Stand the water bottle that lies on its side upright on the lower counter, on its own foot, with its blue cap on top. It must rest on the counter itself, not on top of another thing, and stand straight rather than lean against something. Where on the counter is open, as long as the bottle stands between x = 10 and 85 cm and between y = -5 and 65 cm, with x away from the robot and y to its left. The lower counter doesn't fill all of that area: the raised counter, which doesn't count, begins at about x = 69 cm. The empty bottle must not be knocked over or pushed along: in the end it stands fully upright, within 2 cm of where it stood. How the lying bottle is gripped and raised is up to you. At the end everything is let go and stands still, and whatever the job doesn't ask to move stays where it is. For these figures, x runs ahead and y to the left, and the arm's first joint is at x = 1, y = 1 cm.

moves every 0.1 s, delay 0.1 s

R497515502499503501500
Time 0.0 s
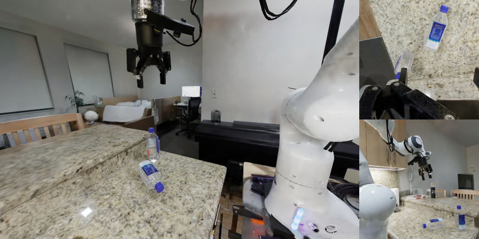C513 R475498358495598521436513424088e595433316

R494530504498505502500
R491551506497508503500
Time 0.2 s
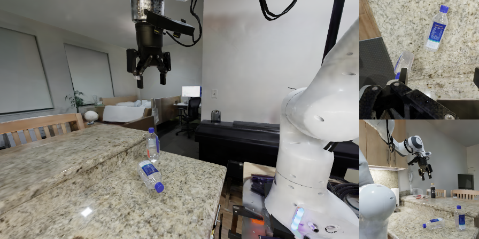C513 R475499358495598521435513425088e595433316

R490565507496510504500
R491573507495511504500
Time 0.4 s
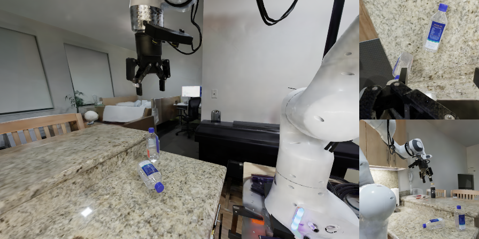C513 R473506359494598521433511427088e594432317

R492575506495512504500
R493574506496511504500
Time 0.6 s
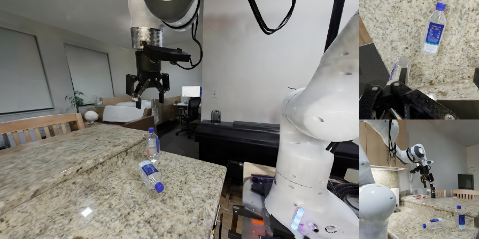C513 R472517360493598519430509430088e591432318

R493573505496511504500
R494572504497511504500
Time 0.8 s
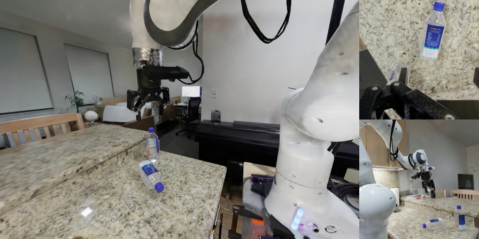C513 R471529361492598517426506433088e587431320

R494572503497510504500
R495573503497509503500
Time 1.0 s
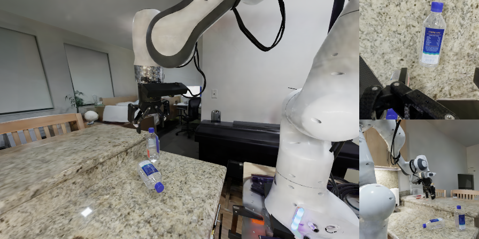C513 R470540361491598515423503436088e582431322

R495573504498507502500
R495565505499505501500
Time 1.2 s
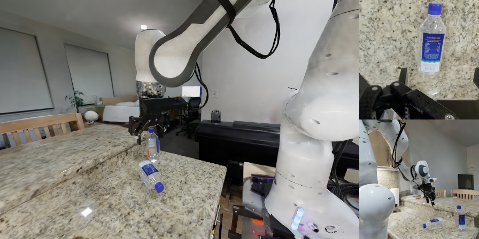C513 R469550361490599514420501439088e577431325

R495556505500504501500
R495541504500503501500
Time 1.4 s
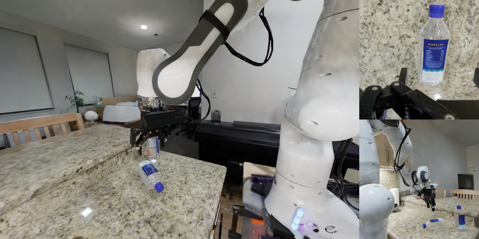C513 R469560362490599514419500441088e571432329

R495529503
R496516502
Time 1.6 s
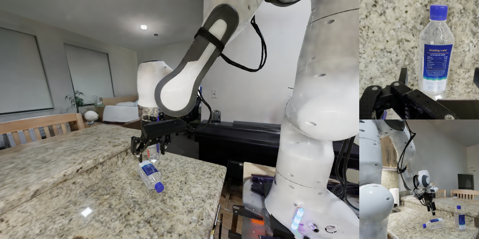C513 R469567362491599513419500442088e566432332

R497506502
R497500502
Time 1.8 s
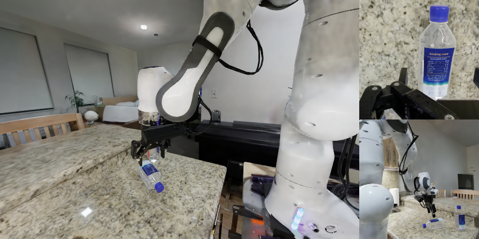C513 R468570362491599513418500442088e563433334

R498497502
R498497503
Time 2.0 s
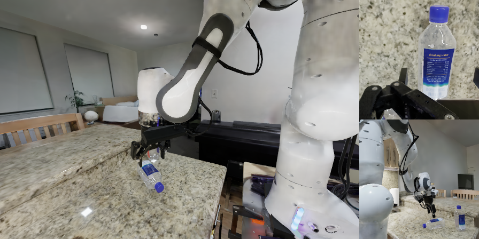C513 R468571362491599513418500442088e563433334

R498497503
R498497503
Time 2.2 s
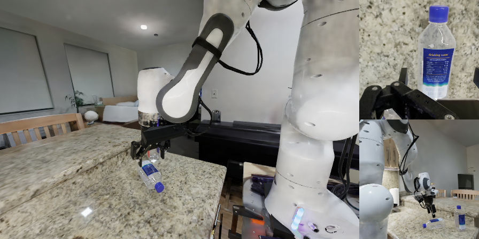C513 R468570362490599513418500442088e563433334

R499498502
R499498501
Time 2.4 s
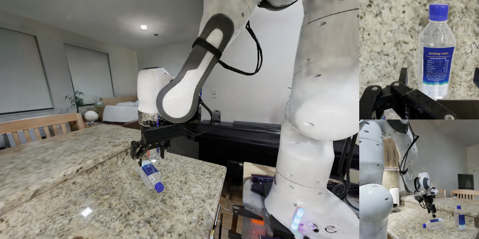C513 R468570363490599513418500443088e563433334

hold
hold
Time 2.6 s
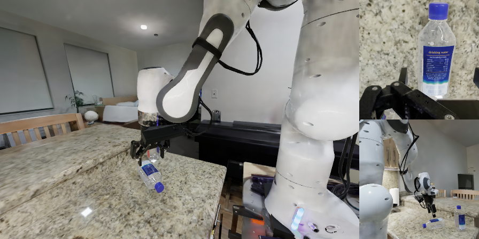C513 R468570363490599514418500443088e563433334

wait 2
R499510502
R497520503
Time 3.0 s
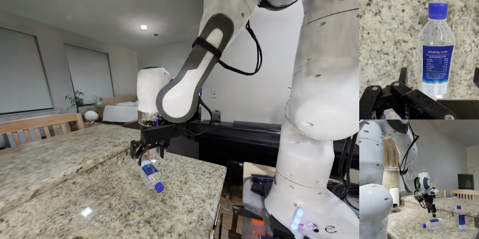C513 R467570363490598514418500443088e563433334

R495535505
R492548505
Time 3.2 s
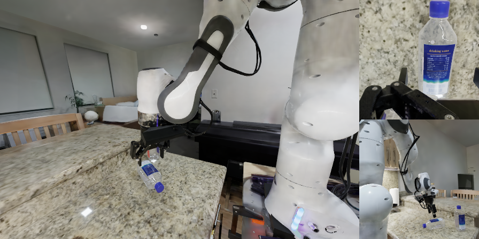C513 R467571364490598515418500443088e562434335

R492551506
R491551507
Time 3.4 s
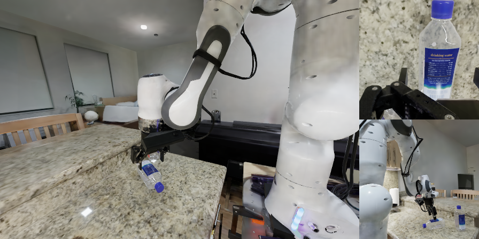C513 R467577364489598516418500443088e558435338

R490543507
R491535506
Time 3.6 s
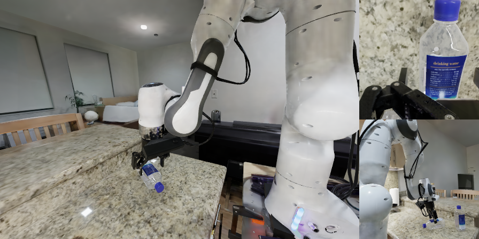C513 R467583365489598515418500443088e553437343

R492526504
R493519502
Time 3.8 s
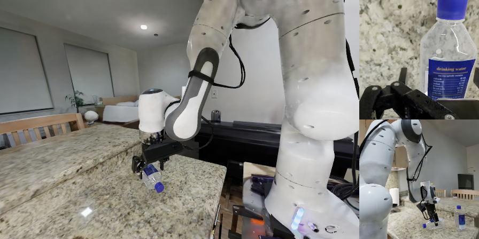C513 R466587366490598514418500443088e549439346

R495513501
R496509500
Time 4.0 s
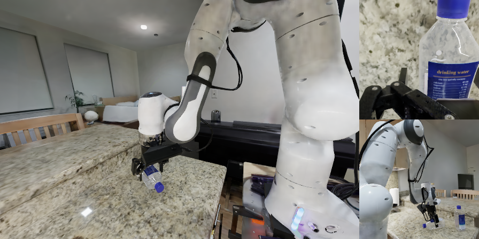C513 R465590366490598514418499443088e547441347

R497507500
R498506500
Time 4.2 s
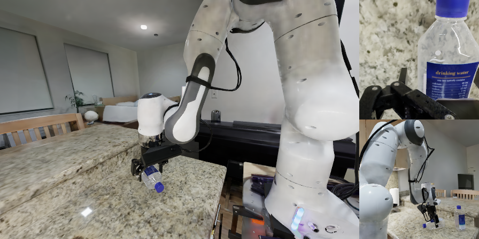C513 R465590366490598514418499443088e547441347

R499506500
R499506500
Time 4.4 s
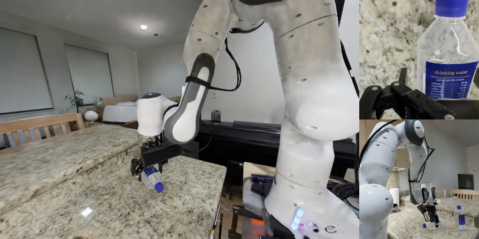C513 R464590366490598514418500443088e546441347

R499505500500500500460
R499503500500500500460
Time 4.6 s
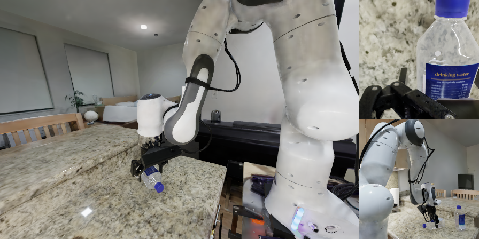C513 R464591366490598514418500443086e546442347

R500501500500500500460
R500500500500500500460
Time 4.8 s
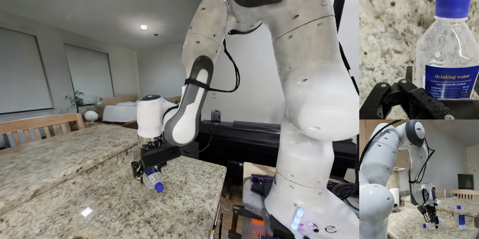C513 R464592366490599514418500443070e545442348

R500499501500500500460
R502500500500500500460
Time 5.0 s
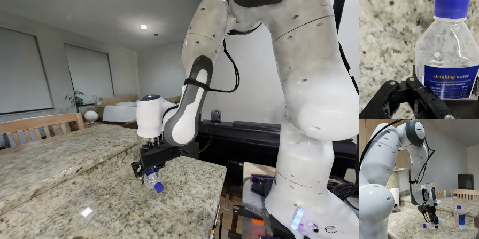C513 R464592367490598514418499443059e545442348

R502500500500500500460
R502500500500500500460
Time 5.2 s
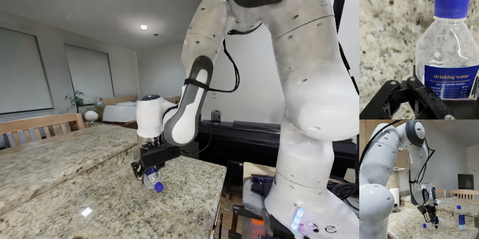C513 R464592367490598514418499443059e545442348

R502500500500500500460
R502500500
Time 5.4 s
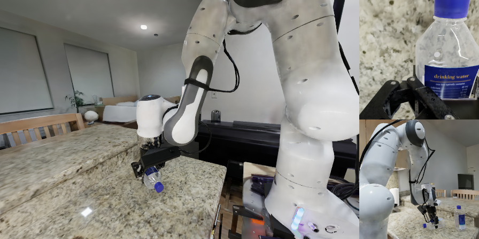C513 R464592367490598514418499443059e545442348

R502500500
R502500500
R502489500
R502478500
R504467498495502499490
R506456496490503497490
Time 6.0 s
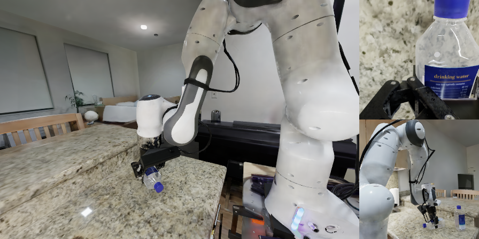C513 R463591366490599513417498444059e545442348

R511452495485504495490
R515454493481505495490
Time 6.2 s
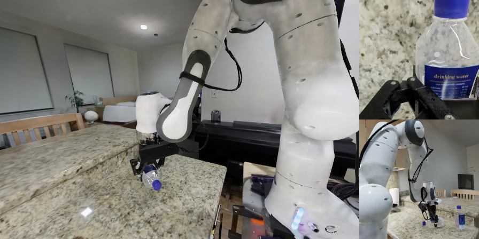C513 R463588365491599506415496447059e548441347

R517459490478506495490
R517465486476506495490
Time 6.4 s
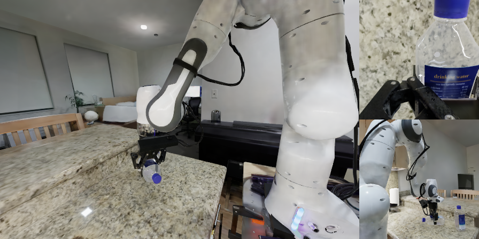C513 R465583364494600497413493452059e551439346

R517469483475506495490
R515470481474506495490
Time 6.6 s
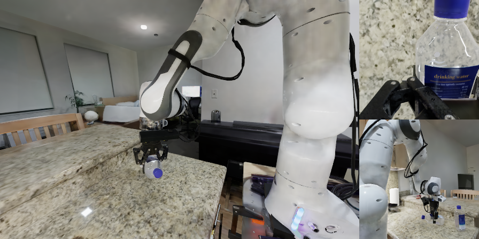C513 R468580363496599485410490457059e554437345

R515470478474507496490
R514470477473507496490
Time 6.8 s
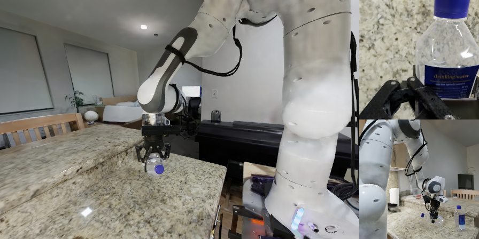C513 R470578361499596473408489463059e554437346

R514470476473507497490
R514470475472508497490
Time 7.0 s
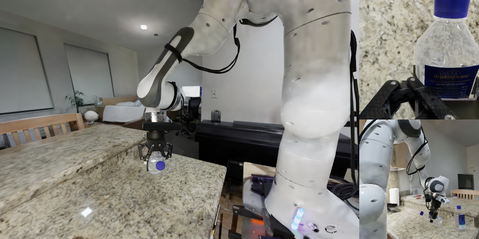C513 R473576359500592462406488469059e555437347

R514472475472508497490
R513473476471508498490
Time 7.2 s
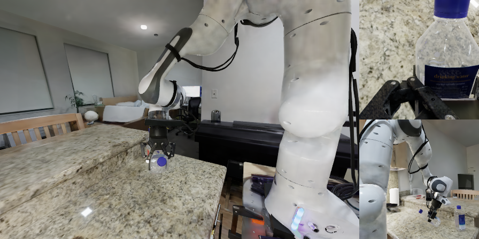C513 R476573356501587451404487476059e556437348

R512476477471509498490
R511477477470509498490
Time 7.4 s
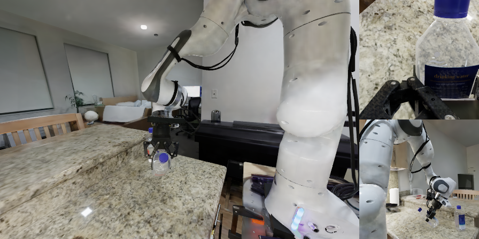C513 R479571353501580440402488482059e556438349

R510478478470510499490
R508479478469510499490
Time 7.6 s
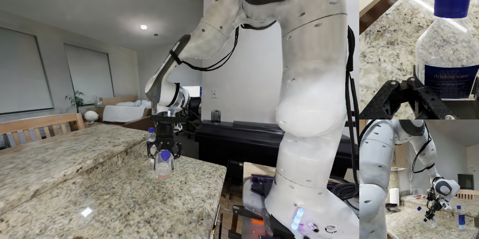C513 R482570350500572431401489489059e556438352

R507479479469510499490
R506479480469510499490
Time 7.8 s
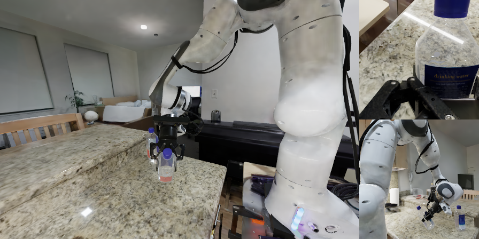C513 R484570347497563422400491496059e555440356

R504480482469511500490
R502480484469511500490
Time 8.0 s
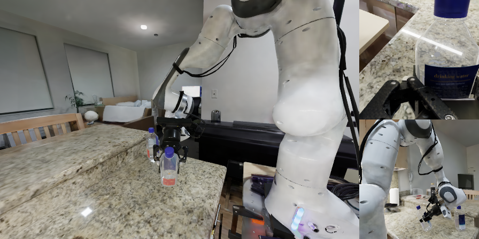C513 R487569344495552415400494502059e554442360

R501484486470511500490
R500486487471511501490
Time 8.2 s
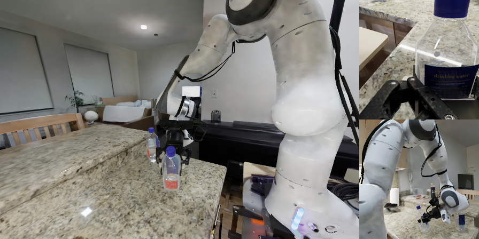C513 R489569342492541409400498508059e553444365

R496486491477509502490
R494488494483506504490
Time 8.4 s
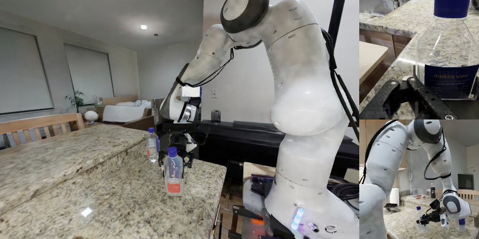C513 R490570340488531406401501513059e552448370

R492487497488504505490
R491486497491503505490
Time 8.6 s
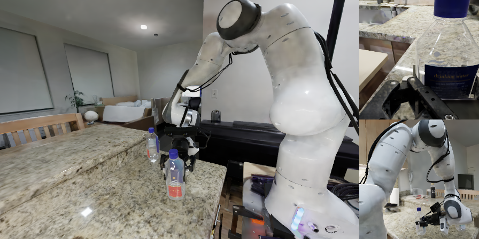C513 R491572340486526404401503515059e551451373

R491485497492503505490
R492485498493503505490
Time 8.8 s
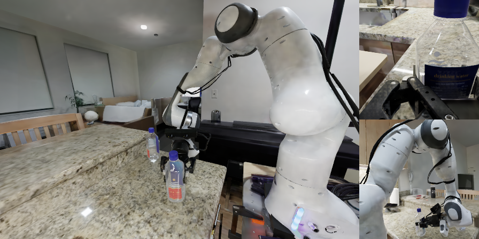C513 R491573339486524404401504516059e551452375

R492487499494503505490
R492487500494503505490
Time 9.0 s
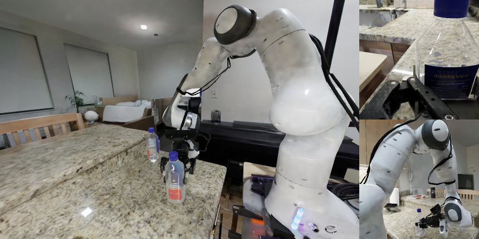C513 R491574339485523404401504516059e550453376

R492486499495503505490
R492486499495502505490
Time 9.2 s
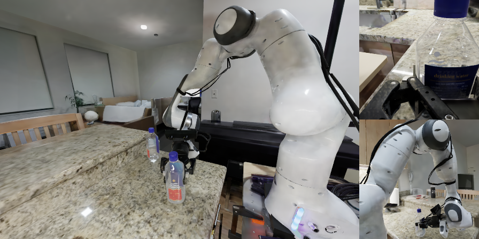C513 R491574339485522404401504516059e550453376

R492486499495502505490
R492486499496502505490
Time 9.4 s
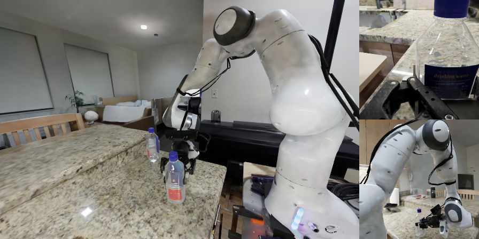C513 R491574339485522404401504516059e550453376

R492486499496502505490
R493486499496502505490
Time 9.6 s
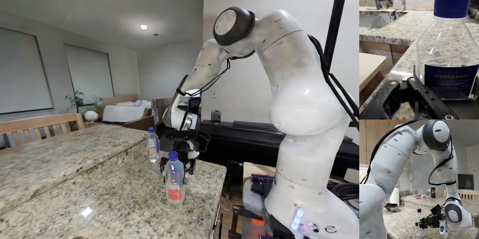C513 R490574339485521404401503517059e550454376

R496488500497501504490
R498491500498501502490
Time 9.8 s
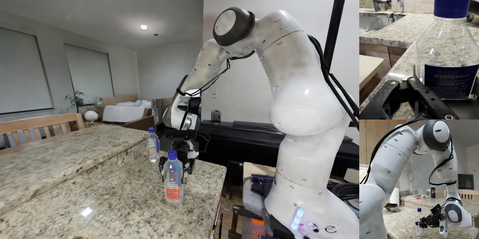C513 R489572339483519403402501517059e550454377

R499494500
R500496500
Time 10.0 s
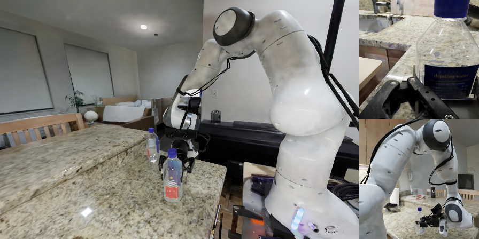C513 R489571339482518403402500518059e550454377

R501498499
R501498499
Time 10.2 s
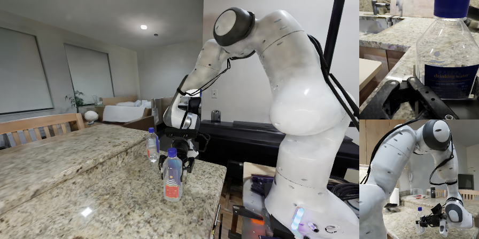C513 R489571339482517403402500518059e550454377

R500499498
R501499498
hold
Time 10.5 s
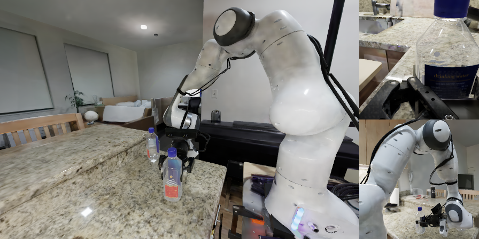C513 R489570339482517403402500518059e550454377

hold
hold
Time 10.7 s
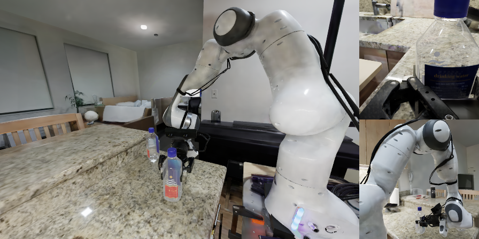C513 R489570339482517403402500518059e550454377

hold
R501503500
R501506500
R501509499
R501511499
R501514500
R501517500
R500516500
R500518500
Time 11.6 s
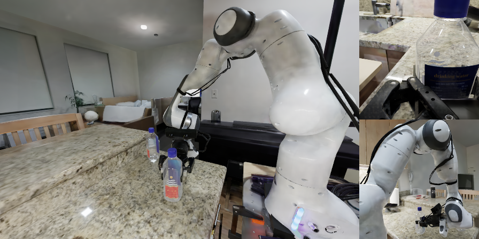C513 R489571339482517403402500518059e550454377

R500520500
R500519500
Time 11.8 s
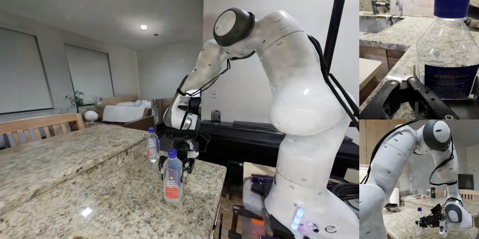C513 R489572339482518403402501519059e550454377

R500520500
R500520501
